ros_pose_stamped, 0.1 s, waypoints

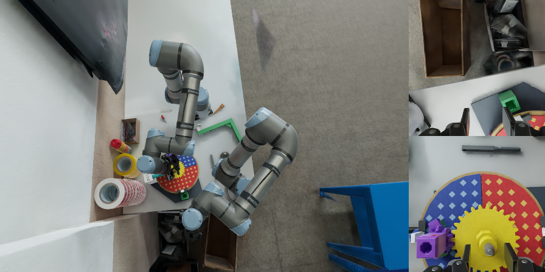R 316 38 213, -25 4 -97, 15 99 0, 42. L 297 300 271, 1 0 -100, 86 -51 1, 41. Camera 219 244 1429, -11 -24 -96, -91 42 0
right_pose: {position: {x: 0.3158, y: 0.0376, z: 0.2134}, orientation: {x: -0.074, y: -0.989, z: -0.012, w: 0.125}}
right_gripper: {position: 0.0421}
left_pose: {position: {x: 0.2974, y: 0.3003, z: 0.2713}, orientation: {x: 0.868, y: 0.497, z: 0.002, w: 0.004}}
left_gripper: {position: 0.0410}

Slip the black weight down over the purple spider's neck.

right_pose: {position: {x: 0.3188, y: 0.0377, z: 0.2238}, orientation: {x: -0.070, y: -0.990, z: -0.012, w: 0.123}}
right_gripper: {position: 0.0422}
left_pose: {position: {x: 0.2977, y: 0.3001, z: 0.2718}, orientation: {x: 0.872, y: 0.490, z: 0.002, w: 0.005}}
